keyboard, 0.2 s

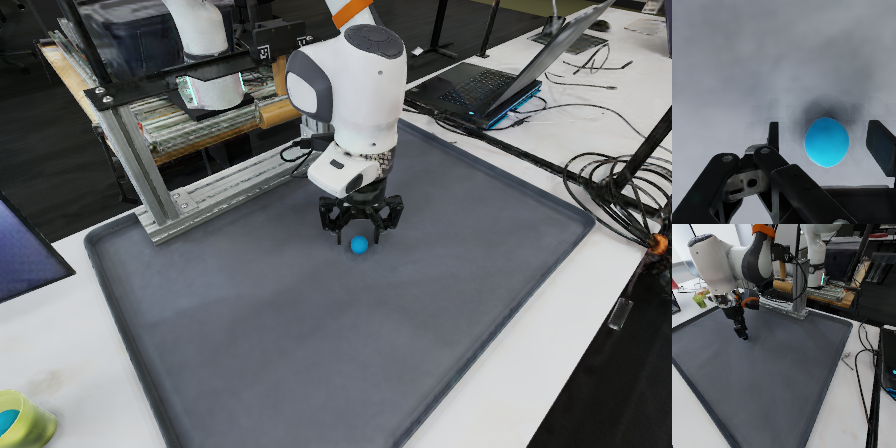R 47 461 407, 0 100 2, 100 0 3, 66. Camera 487, 1 72 69, 100 -1 0

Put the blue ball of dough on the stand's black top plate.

> x4
